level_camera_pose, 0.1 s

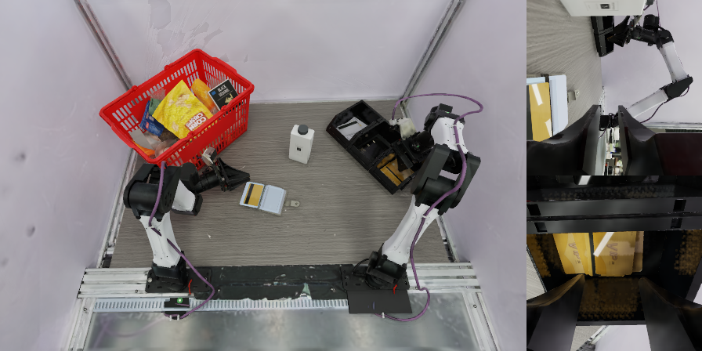R 486 884 554, -15 96 24, 84 0 54, 62. L -90 845 490, 89 6 45, 6 -100 0, 20. Camera 952, -3 86 50, 100 3 0
R622721388485596524584500554062 L478711373589506545506400500020

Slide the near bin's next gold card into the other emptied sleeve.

R622728389485596522585501553063
